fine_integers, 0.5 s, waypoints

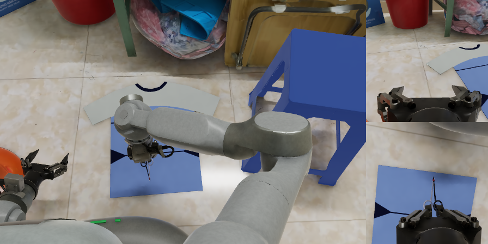R 390 -86 139, -1 0 -100, -18 98 0, 8. L 435 214 138, 82 -13 -56, -17 -99 -2, 97. Camera 24 -187 1167, 44 -2 -90, -4 -100 0
39021,-8644,13939,2839,-31201,54,798,43478,21430,13778,27081,-2391,14445,9660

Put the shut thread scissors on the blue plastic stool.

39295,-9269,14866,3077,-31191,12,0,43478,21430,13778,27081,-2391,14445,9660
